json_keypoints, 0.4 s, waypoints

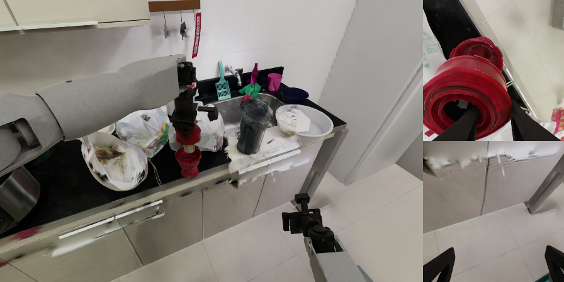R 591 -275 -72, 79 -4 -61, 4 -99 13, 89. L 703 141 232, 0 0 -100, -99 12 0, 32. Base. Camera 151 60 667, 76 0 -65, 0 -100 1
{"right": {"points": [496.5, -270.3, 1.0, 588.8, -221.2, -79.3, 593.7, -329.6, -65.5]}, "left": {"points": [702.9, 141.4, 351.7, 676.8, 144.4, 231.8, 728.5, 138.2, 231.7]}, "base": [0.0, 0.0, 0.000]}

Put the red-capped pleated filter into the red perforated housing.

{"right": {"points": [496.5, -270.4, 1.0, 588.8, -221.5, -79.3, 593.7, -329.6, -65.5]}, "left": {"points": [704.4, 141.1, 339.3, 683.1, 142.9, 218.8, 730.6, 137.4, 219.8]}}
